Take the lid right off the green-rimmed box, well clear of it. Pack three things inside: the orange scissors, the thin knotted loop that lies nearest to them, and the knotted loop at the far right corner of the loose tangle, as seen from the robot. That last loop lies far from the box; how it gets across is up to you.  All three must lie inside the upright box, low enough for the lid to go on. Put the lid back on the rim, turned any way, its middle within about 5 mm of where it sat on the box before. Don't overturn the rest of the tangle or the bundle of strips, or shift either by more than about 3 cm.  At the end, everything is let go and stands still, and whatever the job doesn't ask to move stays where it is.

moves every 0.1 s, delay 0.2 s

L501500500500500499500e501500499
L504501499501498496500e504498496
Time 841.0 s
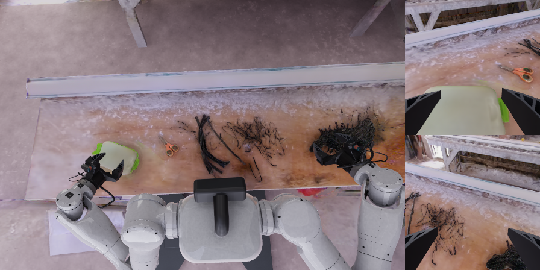C572 R608739327467557575592500540089e604709204 L403771319529557577593501464090e441754218

L507503498502496492500e508497492
L510506496502494487500e511495488
L511508494502492484500e514493485
L510510490502490481500e517490482
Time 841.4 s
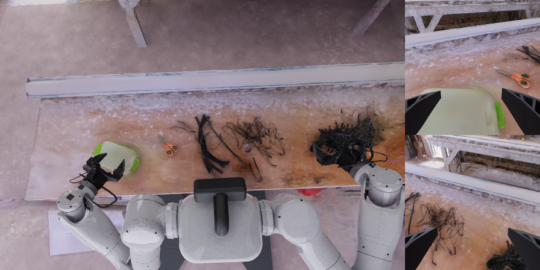C572 R608739327467557575592500540090e604709204 L405770319530552580595494468090e443753216

L509511487501488479500e519488480
L506513484500486477500e520486480
L503515481499484476500e521485480
L500517478498483476500e522483480
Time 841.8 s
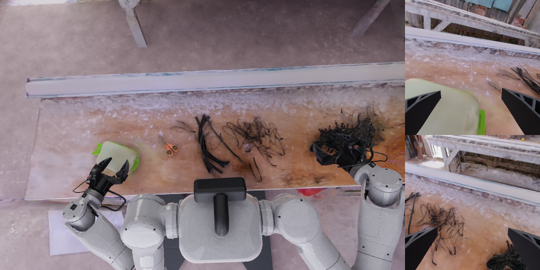C572 R608739327467557575592500540090e604709204 L408772317530539587593469482090e450750209

L498518475497483477500e522482481
L497520472496482477500e521481483
L496521471495482478500e521481485
L497521471495484481500e519482487
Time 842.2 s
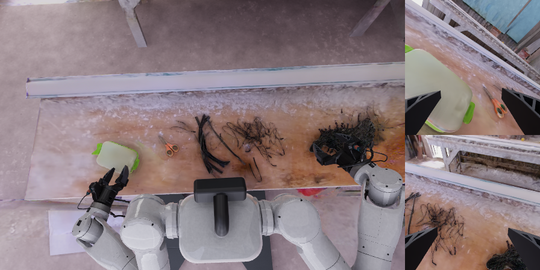C572 R608739327467557575592500540090e604709204 L408778309520531593579439503090e458743202

L497518473495486484500e516484490
L499516476496489486500e513487492
L500512481497492490500e509490494
L500508488498495494500e506493496
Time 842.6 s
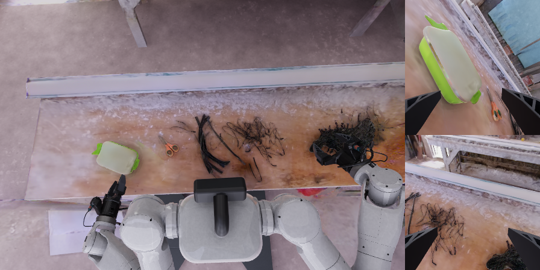C572 R608739327467557575592500540090e604709204 L406784298508532594557421522090e465737198

L500504495499498497500e503497498
L500503498
hold
hold
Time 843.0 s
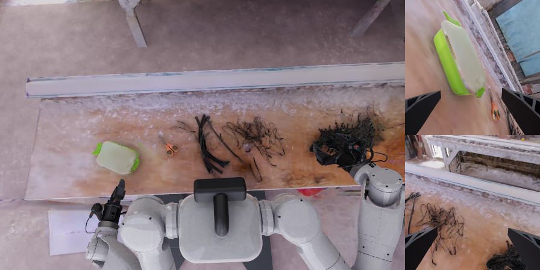C572 R608739327467557575592500540090e604709204 L406787294505533594550417527090e467735196

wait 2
L502502504500496494485
L504504508500492488485
L505504511502490486477
L504503511502490487484e508499501
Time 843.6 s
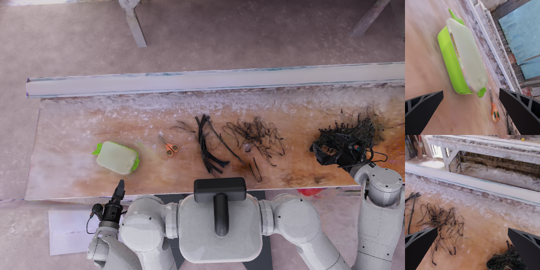C572 R608739327467557575592500540090e604709204 L407788295503534594543415529080e468735197

L504503511502490487477e504496498
L507506509500492486484
L506505509501491486478
L504503511502490487485e507499502
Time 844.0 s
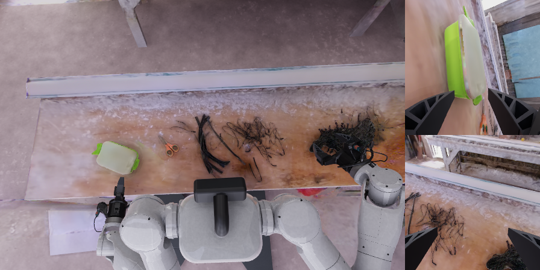C572 R608739327467557575592500540090e604709204 L408790299495532595520408532050e472736199

L503503513502493490483e496497496
L504505512500497494490
L501504512500498496495
L501502513501498496500e488499496
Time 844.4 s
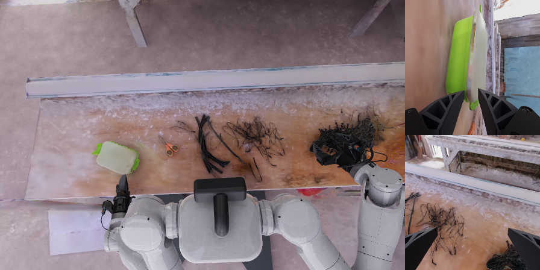C572 R608739327467557575592500540090e604709204 L409793303490531594501405532026e475737200

L501500508e484494491
L503502501499501500476
L500501499499500500476
L500500500500500500490
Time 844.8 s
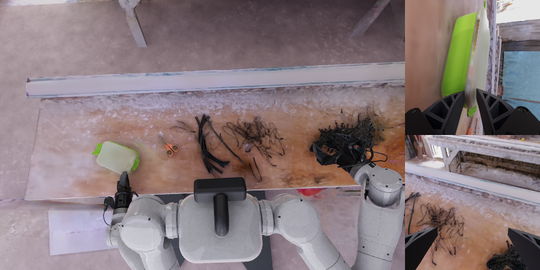C572 R608739327467557575592500540090e604709204 L409793307488531594496405531017e471737199

L500500500500500500491e494496496
L500500500500500501491e494496496
hold
L501494500502500500491
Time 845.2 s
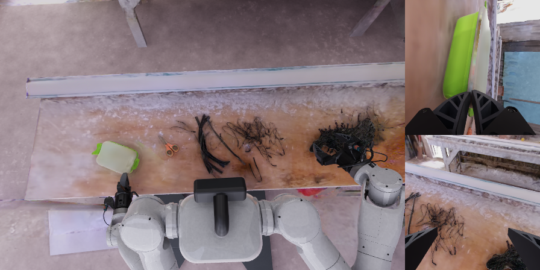C572 R608739327467557575592500540090e604709204 L409793307488531594496405531009e470736198

L500488500504500500491
L499484500505500501491
L499484499505500501491e493490492
L499484499505499500491e492489491
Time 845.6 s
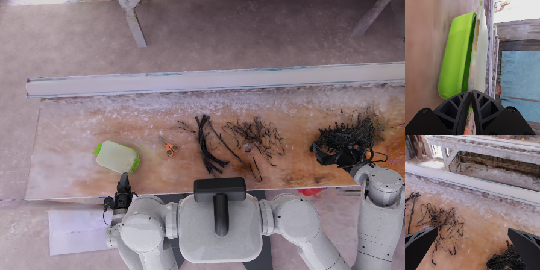C572 R608739327467557575592500540090e604709204 L410791307489528595496404528009e470735197

L501485499504500500491
L501486500504500501491
L500492500
L499498500e495497497
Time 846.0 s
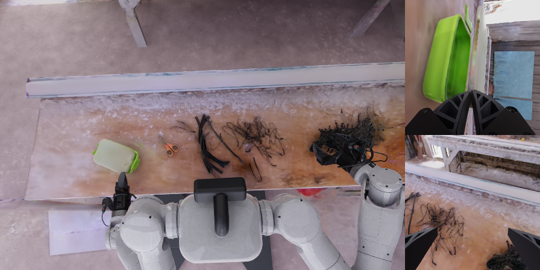C572 R608739327467557575592500540090e604709204 L409785307488522597497402522009e469733195

Le495497497
hold
hold
hold
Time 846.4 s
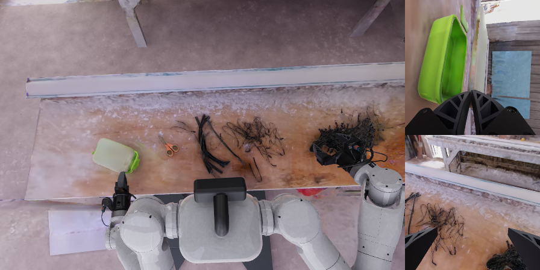C572 R608739327467557575592500540090e604709204 L409784307488521597497402520009e468732195

hold
hold
hold
hold
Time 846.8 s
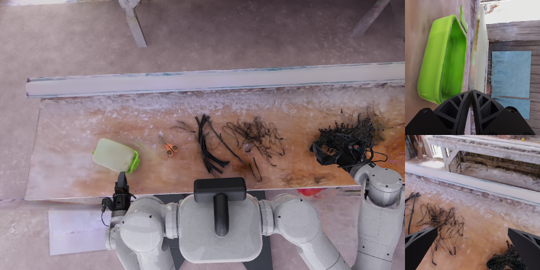C572 R608739327467557575592500540090e604709204 L409783307488520597497402520009e467732195

L484504502499498501491e493506502
L443511506497491502491e475521511
L395511512495483502491e456535523
L369498516498479501491e446541533
L374481516502479500491e448535537
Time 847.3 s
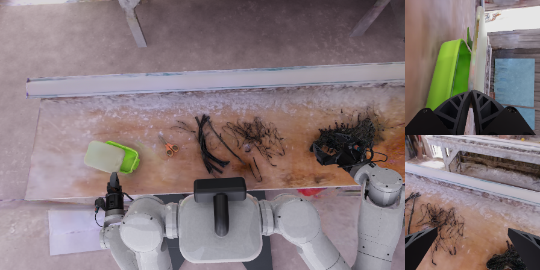C572 R608739327467557575592500540090e604709204 L393787307478524595495403524009e461736197

L415479511503485500491e465522529
L465487507502494500491e485510514
L492497502
hold
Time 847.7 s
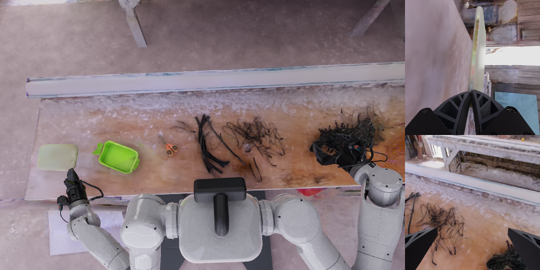C572 R608739327467557575592500540090e604709204 L352783310456524587489403522009e445748208

hold
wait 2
R499502503e503500502
R496509513499499501500e512498510
R490519525497499502500e524496520
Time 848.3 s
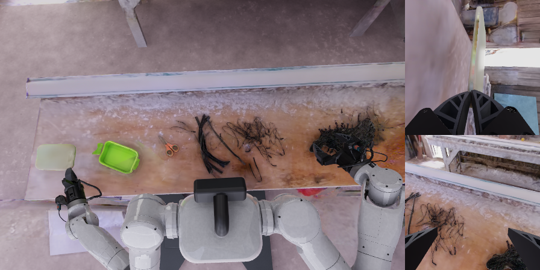C572 R608739327467557575592500540090e605709205 L351783310456524586489403522009e444748209

R484529533494498502500e532494531
R477540536491497502500e537493541
R472551535488497500500e538491549
R469560529486497497500e535490555
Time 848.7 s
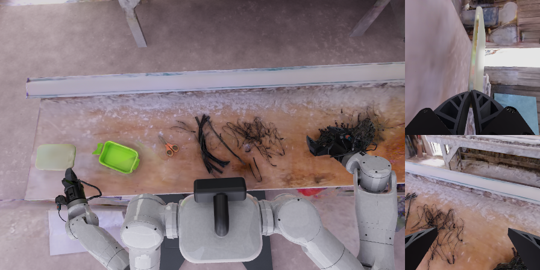C572 R604748338466560572591504541090e613707214 L351783310456524586489403522008e444748209

R469563521485496495500e530490559
R472563511485496492500e524490559
R477560504485496490500e517491556
R482552497487495490500e511493549
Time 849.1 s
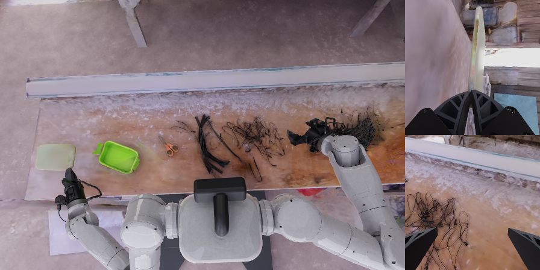C572 R593771349468574559591506542090e626703236 L351783310456524586489403522008e444748209

R490538496491496491500e506495537
R495523496494498494500e503497523
R498510497497499498500e501498510
R500502500
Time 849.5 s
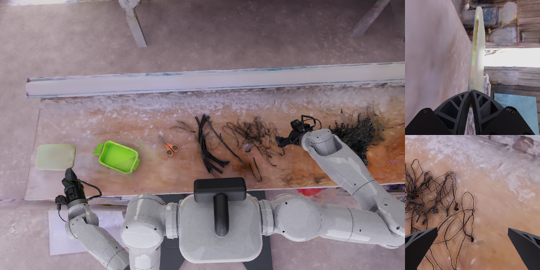C572 R587789349476586546589500546090e630701253 L351783310456524586489403522008e444748209

hold
hold
hold
hold
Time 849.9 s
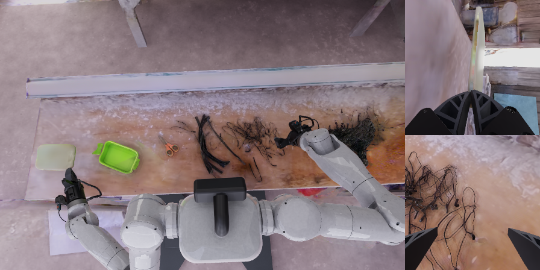C572 R587791348477587544589500546090e630700255 L351783310456524586489403522008e444748209

R499504500500500500486
R499507500500500500486
R500510499500500500477
R501511499500500500484
R501511498499500499477
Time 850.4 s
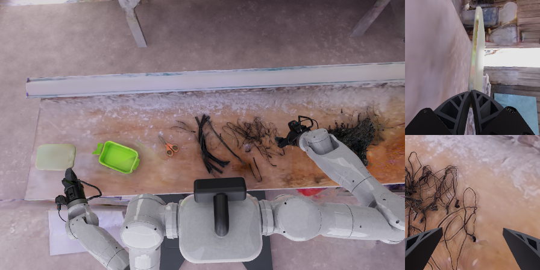C572 R586792349476586545589500546073e630700256 L351783310456524586489403522008e444748209

R501510499499500499484
R500510499500500500477
R501511499500500500484
R501513498499500499483
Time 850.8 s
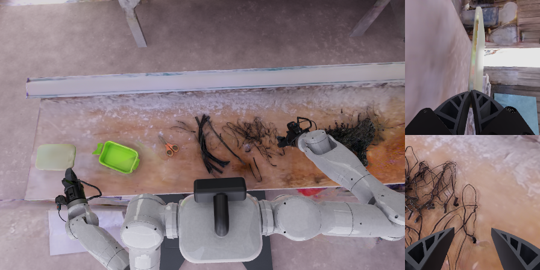C572 R586796349476586545589500546043e630700259 L351783310456524586489403522008e444748209

R501515499500500499490
R501516498500500500495
R501515497
R501509498499500499478
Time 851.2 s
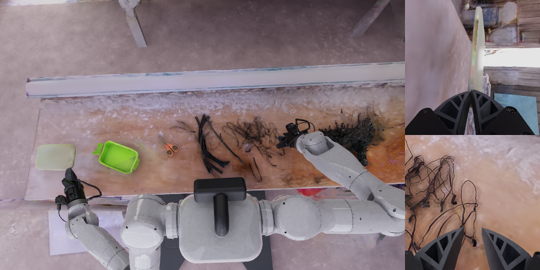C572 R586801349476586545589500546023e630700262 L351783310456524586489403522008e444748209

R501504499499500499478
R501501499500500500491
R501501499
R501501498
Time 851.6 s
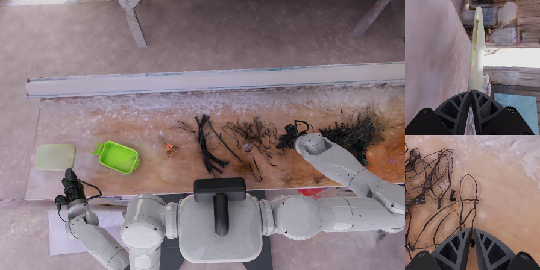C572 R586803349477586545589500547004e630699264 L351783310456524586489403522008e444748209

R501502498
R501495498
R501489499
R500484501
R498482503
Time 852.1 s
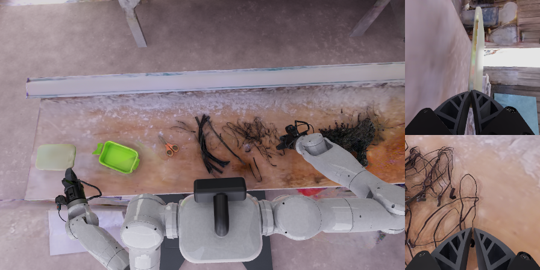C572 R587803348477587544589500546004e630700263 L351783310456524586489403522008e444748209

R499482503
R499485503
R499486503
R499484502
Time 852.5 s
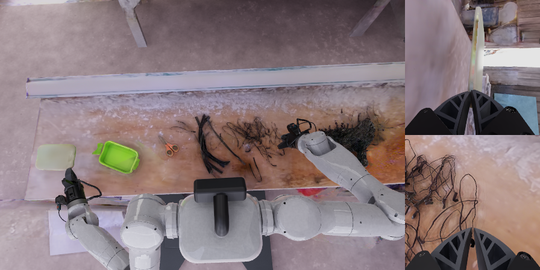C572 R587797348477587544589500546004e630700258 L351783310456524586489403522008e444748209

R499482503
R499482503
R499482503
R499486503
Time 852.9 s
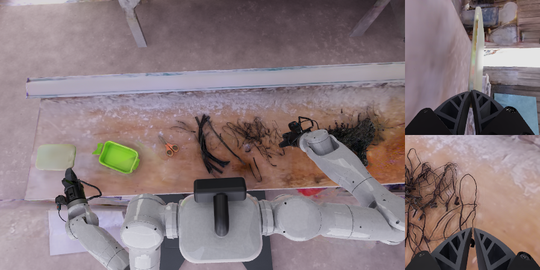C572 R587792348477587544589500546004e630700255 L351783310456524586489403522008e444748209

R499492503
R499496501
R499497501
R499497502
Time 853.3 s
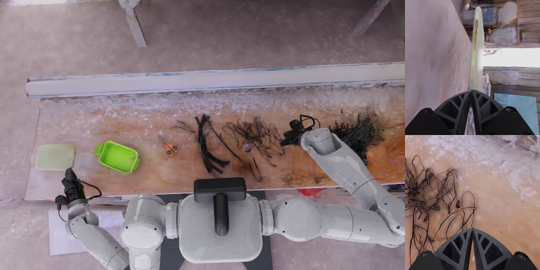C572 R587788348477587544589500546000e630701253 L351783310456524586489403522008e444748209

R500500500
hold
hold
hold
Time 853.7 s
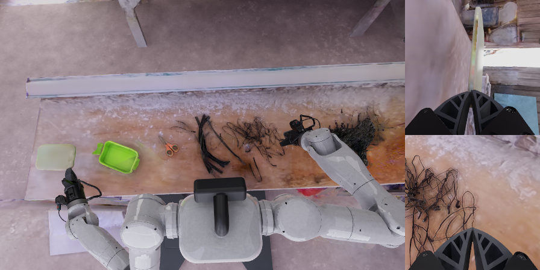C572 R587788348477586545589500546000e630701253 L351783310456524586489403522008e444748209

hold
R499500500499500500534
R500501500499500500534
R500500500500500500524
R500500500500500500506
hold
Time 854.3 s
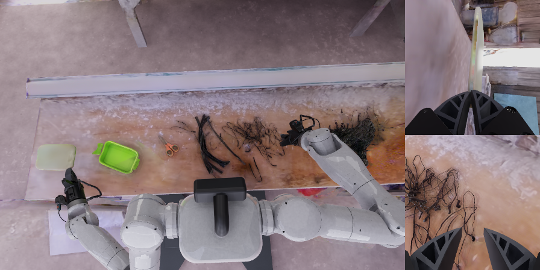C572 R587788348477587544589500546031e630701253 L351783310456524586489403522008e444748209

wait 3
R500506500500500500492
R501512499500500500492
R502516498500500500495
R502516498
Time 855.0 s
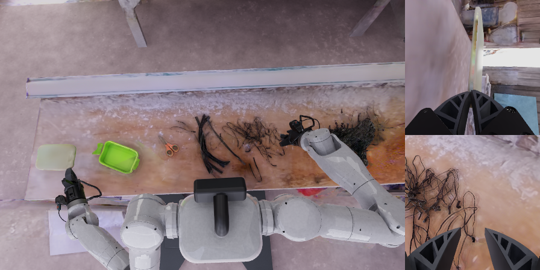C572 R586789348476586545589500547029e630701254 L351783310456524586489403522008e444748209

R501516498
R501511499
R501511499
R501513500
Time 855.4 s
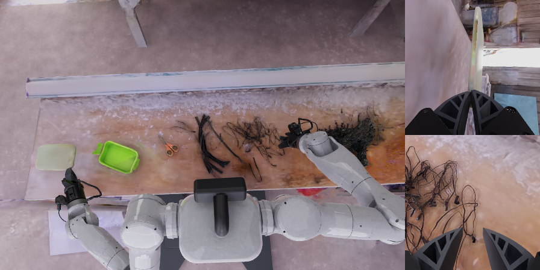C572 R587795347476586545589500547026e630700256 L351783310456524586489403522008e444748209

R501516498
R501516498
R501516499
R501511499
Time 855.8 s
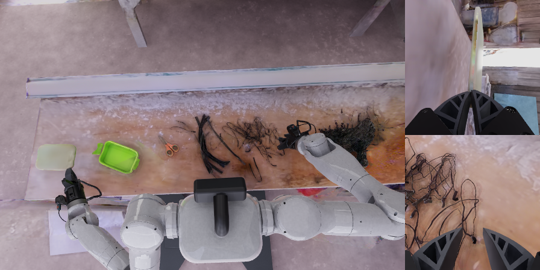C572 R587800347476586545589500547026e630700259 L351783310456524586489403522008e444748209

R501505499499499499474
R501501500499500499474
R501501500500500499488
hold
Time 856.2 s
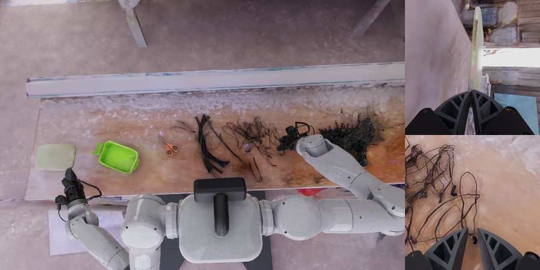C572 R587804347476586544588500547009e630700262 L351783310456524586489403522008e444748209

hold
hold
R500494500
R500488500
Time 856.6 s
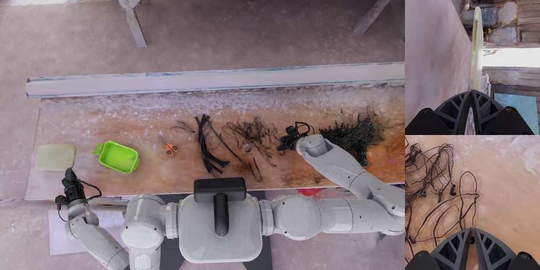C572 R587804347477587544588500547005e630700262 L351783310456524586489403522008e444748209

R500484502
R500482503
R500482502
R499486502
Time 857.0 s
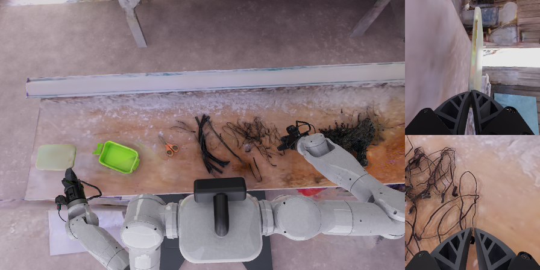C572 R587800346477587544588500547005e630700259 L351783310456524586489403522008e444748209

R499486502
R500485502
R500483503
R500482502
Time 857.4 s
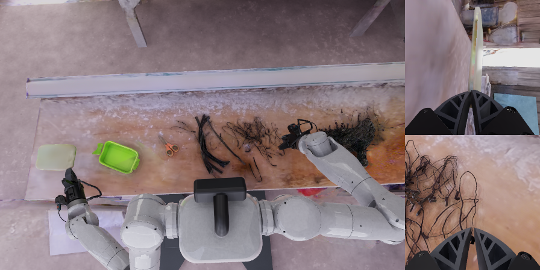C572 R587795346477587544588500547005e630700256 L351783310456524586489403522008e444748209

R499482502
R500486503
R500492502
R500496501
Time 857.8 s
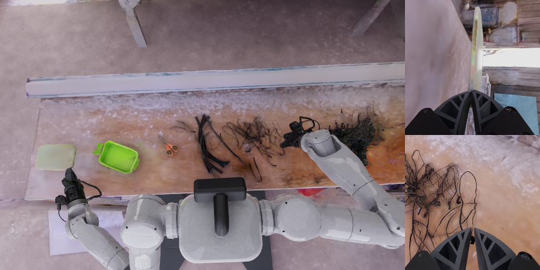C572 R587789346477587544588500547005e630701252 L351783310456524586489403522008e444748209

R499498501
R500498501
R500498501
hold
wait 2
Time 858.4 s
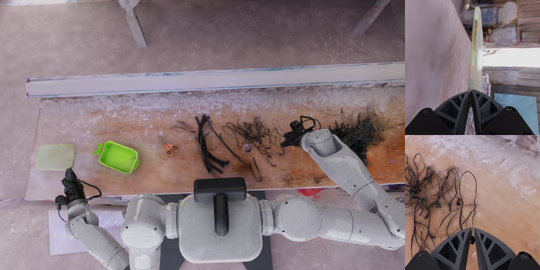C572 R587788347477587544588500547005e630701252 L351783310456524586489403522008e444748209

hold
R500500501e500500502
R499500504499499500497e501499507
R498501509499498499497e502497515
R496501515499497497497e502495523
R494503518499496496497e501495529
R490503522499494496497e500494535
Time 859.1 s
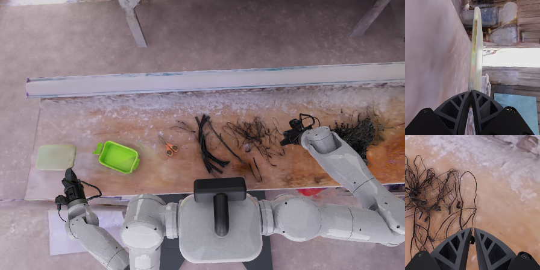C572 R586787349477587543588499548005e630700256 L351783310456524586489403522008e444748209

R486503525498494496497e498494540
R480502529498493496497e494495546
R474502533499492496497e490494550
R467502535500492496497e486495553
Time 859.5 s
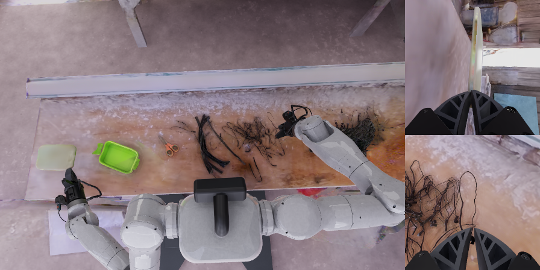C572 R581788358478589540583496555005e629698270 L351783310456524586489403522008e444748209

R458503534499491496497e480497555
R448503533499490497497e474499557
R439502533500490498497e467501557
R430503528499490499497e461503555
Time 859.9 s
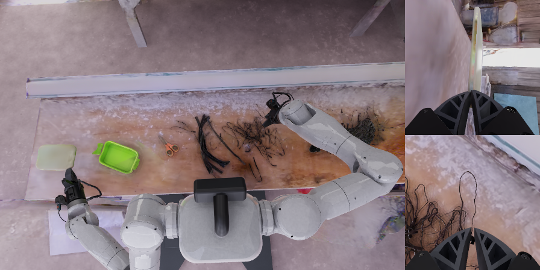C572 R566789371478591536576493564005e622696291 L351783310456524586489403522008e444748209

R420503523499489500497e454505553
R411503516499489501497e448507549
R404503508499489502497e443509544
R399502498498489503497e439510538
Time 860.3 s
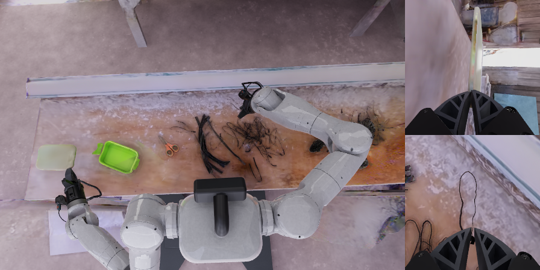C572 R537789382474591532566493575005e605698312 L351783310456524586489403522008e444748209

R396501488497489503497e436511531
R394499479497489504497e434512524
R393498469497489505497e433512517
R397496461496490506497e434512510
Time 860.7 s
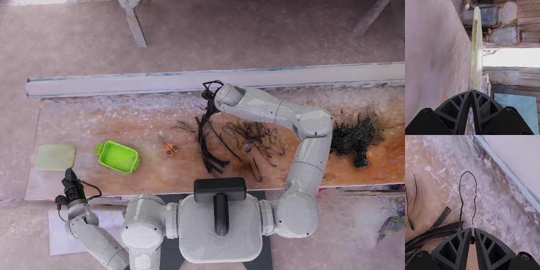C572 R496789379466591524554498584005e581701326 L351783310456524586489403522008e444748209

R401494453495490506497e436511504
R407492447494491505497e438510498
R415491443494492505497e441509493
R423489441494492505497e447508490
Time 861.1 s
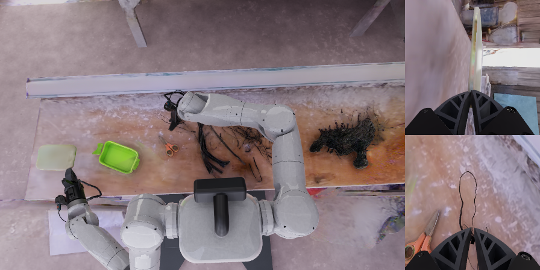C572 R456787362456589513542508590005e555705329 L351783310456524586489403522008e444748209

R432488441494492505497e452506487
R440488443494493505497e457505486
R450489448495495504497e463504485
R459489454496496503497e469503486
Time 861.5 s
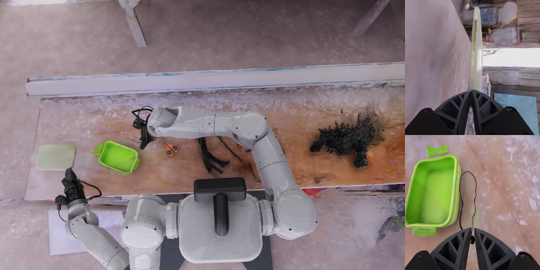C572 R427782338449586500531518593005e535708325 L351783310456524586489403522008e444748209

R468490462496496502497e476502488
R478493472497497501497e483502490
R487497483e490502494
R495500492e496501498
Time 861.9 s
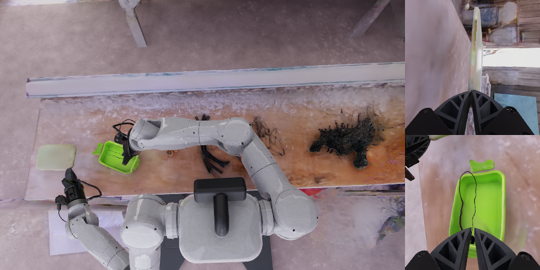C572 R412777321447584492524525594005e524709320 L351783310456524586489403522008e444748209

R499501498
hold
hold
hold
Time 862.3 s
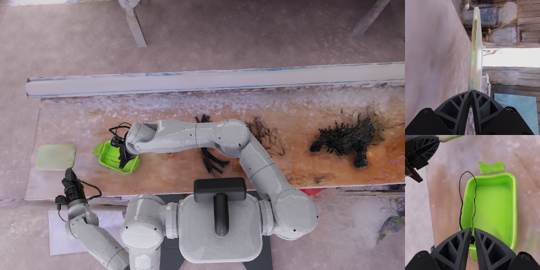C572 R410777318446584491524526594005e521709319 L351783310456524586489403522008e444748209

R499507499
R499512499
R499516498
R499516499
R500516499
R500513499e498500499
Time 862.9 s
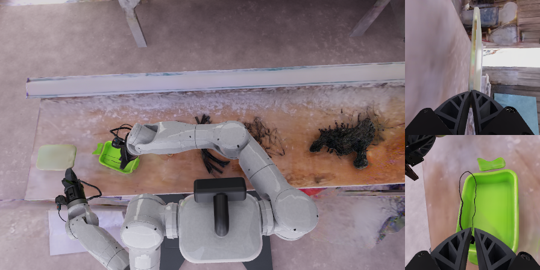C572 R410781318446584491524525594005e521711318 L351783310456524586489403522008e444748209

R500513498499499501497e497500498
R500514499
R500516501
R499516498
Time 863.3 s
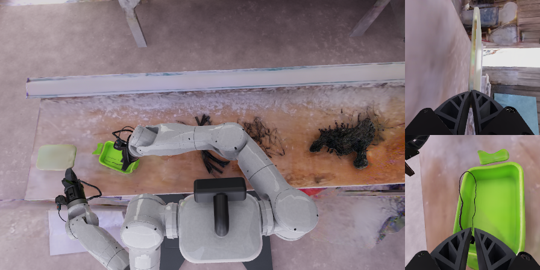C572 R410787318446583490523527594005e520712317 L351783310456524586489403522008e444748209

R499515498
R500513499
R500513499
R499515499
